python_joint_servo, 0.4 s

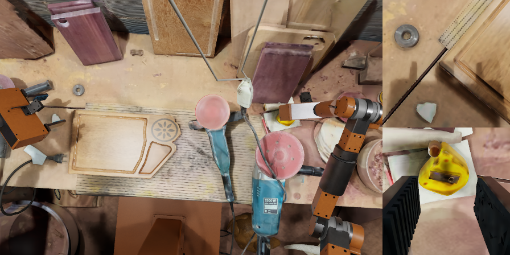R joints 141 -74 -90 -65 13 110 -15, 569 -414 124, 11 1 -99, 14 -99 0, 33. L joints -106 -72 104 -114 -39 95 21, 515 336 158, 34 -40 -85, -76 -64 0, 88. Camera 402 -95 1043, 10 1 -99, 7 -100 0
right.servo_j([2.453, -1.296, -1.569, -1.141, 0.226, 1.925, -0.255])
right.gripper.move(0.033)
left.servo_j([-1.855, -1.249, 1.812, -1.997, -0.684, 1.656, 0.375])
left.gripper.move(0.088)

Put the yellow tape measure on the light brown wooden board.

right.servo_j([2.403, -1.281, -1.569, -1.177, 0.268, 1.874, -0.320])
right.gripper.move(0.088)
left.servo_j([-1.853, -1.255, 1.817, -2.001, -0.675, 1.654, 0.370])
